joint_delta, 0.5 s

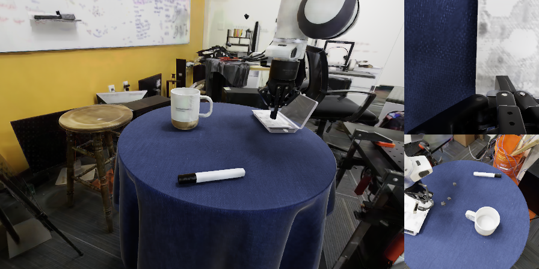R joints -13 17 -2 -144 6 160 -138, 441 -125 52, 0 2 -100, -90 -44 -1, 0. Camera 467 510 269, 28 -85 -45, -94 -33 5

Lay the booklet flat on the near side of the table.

R489512489519486492500543
